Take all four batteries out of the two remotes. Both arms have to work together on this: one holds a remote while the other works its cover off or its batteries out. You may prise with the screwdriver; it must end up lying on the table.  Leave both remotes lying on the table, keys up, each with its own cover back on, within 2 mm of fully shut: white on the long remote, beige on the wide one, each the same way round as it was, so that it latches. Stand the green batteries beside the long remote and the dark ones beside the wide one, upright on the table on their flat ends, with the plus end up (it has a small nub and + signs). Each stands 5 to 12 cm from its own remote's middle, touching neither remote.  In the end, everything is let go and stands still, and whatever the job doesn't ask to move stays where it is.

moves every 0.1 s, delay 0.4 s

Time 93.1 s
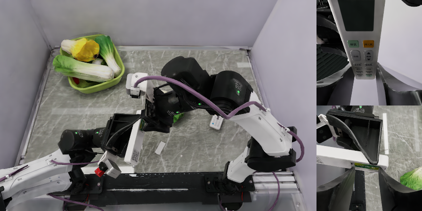C560 R490637320420560503505500600043 L491639318586451488549587493035

R490502513503504501500
R490502513504504501500
R490502512503503501500
R490502512503503501500
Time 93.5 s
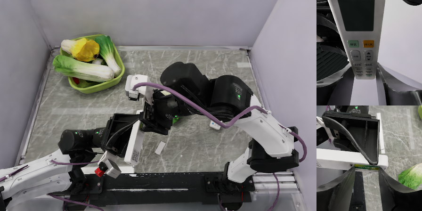C560 R489637320421560509510497599043 L491639318586451488549587493035

R491502511503503500500
R491502510503502500500
R491502510503502500500
R491502511503503500500
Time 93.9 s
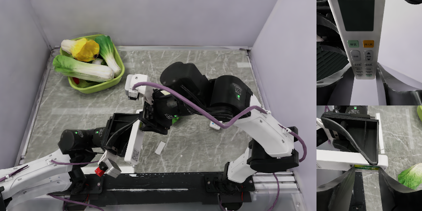C560 R489637320421560511511497599043 L491638319586450488549587493035

R491502511503503500500
R491502511503503500500
R491502511503503500500
R491502511503503500500
R491502511503503500500
R490503511504504500500
R489503511504505500500
R489504511505506500500
R488504511505506500500
R488504511504505500500
R488504511504504501500
R488504511503503501500
R488504511503503501500
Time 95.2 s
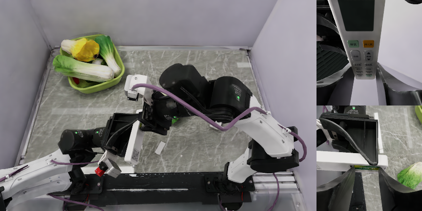C560 R489637320421560513513495599043 L491638319586450488549587493035

R488504511503503500500
R488504511503503500500
R488504511503503500500
R488504511503503500500
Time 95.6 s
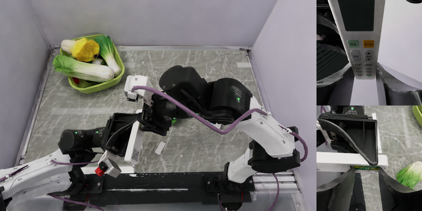C560 R489637320421560515514494599043 L491638319586450488549587493035

R488504511503503500500
R488504511503503500500
R488504511503503500500
R488504511503503500500
R488504511503503500500
R489504511503503500494
R489504512503503500494
R489504513503503500494
R489504513502503500500
R489504513502503500500
R489504512502502500500
R500500500500500500507
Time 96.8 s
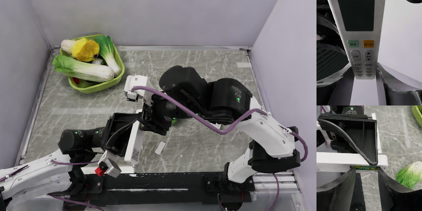C560 R489637320421560515515494599041 L491638319586450489549587493035

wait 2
R500500502
R501500503499499500500
R502500504498497500500
R502499503497495500500
R503499502496493500500
R502499502497494500500
R502499502499496500500
R502499502
R502499502
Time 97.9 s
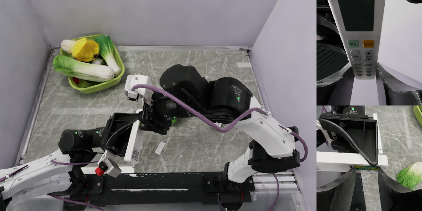C560 R489637320421560513513496599040 L491638319586450489549587493035

R502499502
R502499502
R501499502
R501499502
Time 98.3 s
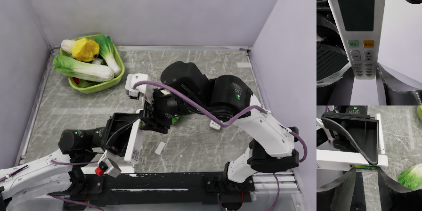C560 R489637320420560510510498599040 L491638319586450489549587493035

R501499502
R501500502
R501500502
R501500502
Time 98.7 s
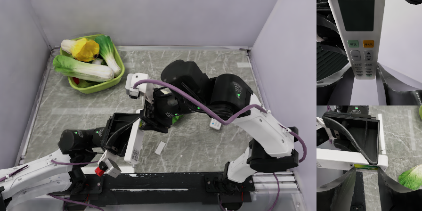C560 R489637320420560508508498600040 L491638319586450489549587493035

R501500502
R501500502499499500500
R502499503498497501500
R502499503498496501500
R502499503497495501500
R501499503499497500500
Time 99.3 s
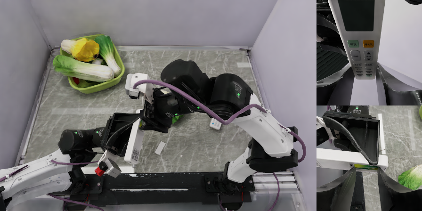C560 R489637320420560508508498600040 L491638319586450489549587493035

R500499503
R500499503
R500499503
R500499503
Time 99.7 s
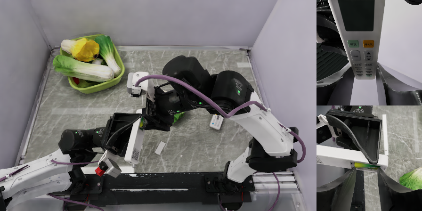C560 R490637320420559501502502600039 L491639319586450489549587493035

R500499503
R500499503
R500499503
R500499503
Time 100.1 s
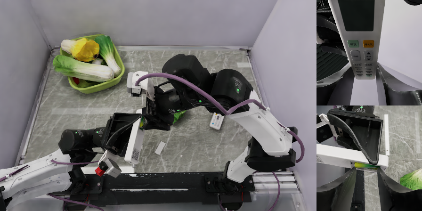C560 R490637320420560500501502600039 L491639319586450489549587493035

R500499503
R500499503
R500499503
R500499503
R501499501500501501514
R502499499500501501508
R512494497498502501505
R522488496496503501500 L500500498
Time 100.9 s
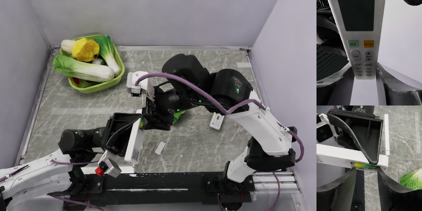C560 R490637320420560500501502600039 L491639319586450489549587493035

R522488494487507503500 L500500498
R521489489477510504500
R515496473464508505473 L500500514496494500490
R511498464457507508473 L501502519494492500490
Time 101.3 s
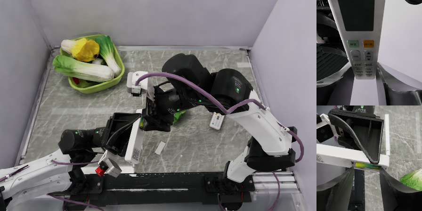C560 R490637321420560500502502600047 L491639319586450488549587493035

R508497459452506510479 L502502518494493501490
R506493457451506512500 L502502518494493500490
R504488456451505514500 L501502516494494500490
R503486456450505514500 L500500512496495500490
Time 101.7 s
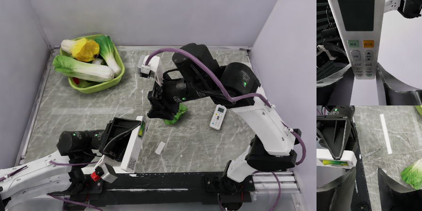C560 R494636329419558510521512597031 L491638313585452479548587494035

R503486456450505514500 L500500507497497500490
R503485457450505514500 L500500503
R503485458451505514500
R504484459451505515500 L500499498
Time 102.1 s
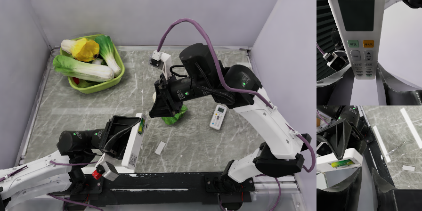C560 R495639329416554505535547581020 L490638316585450484549587494035

R504483460453504514500 L500498497
R504483462455503514500 L500498497
R503483464459501512500 L500498497
R502486466462500511500 L500498498
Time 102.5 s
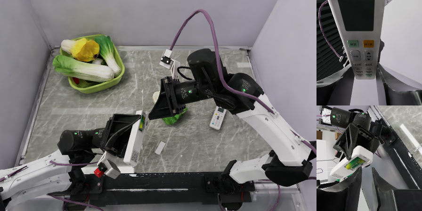C560 R495640326411545502540576551020 L491639318586450488549587493035

R496492469470496508500 L500499498
R490498471476494507500 L500498498
R492499472483491505500 L500498497
R496499471487490503500 L500498497
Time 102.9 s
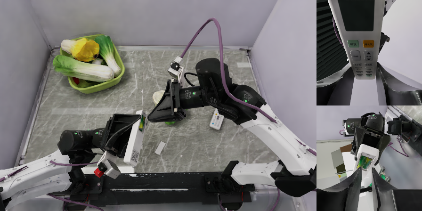C560 R495639324406535503535592517020 L491639318586450488549587492035

R500497470489489502500 L500498498
R501499469491489501500 L499498499
R502501469491489500500 L499498499
R503502469491488499500 L499497498
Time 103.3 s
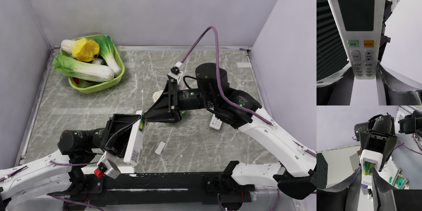C560 R492639325404529503529596501020 L491639318586450488549587492035

R504503473492490499500 L500498498
R506501479494491499500 L499497498
R506501483496493499500 L499497498
R505500488497495499500 L499498499
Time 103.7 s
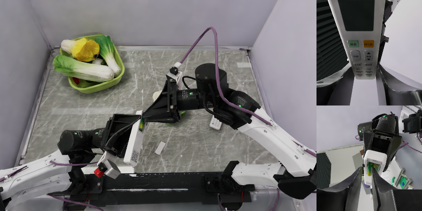C560 R491638323404528501528596498020 L491639318586451488549587493035

R503500493499497499500
R501501498
hold
hold
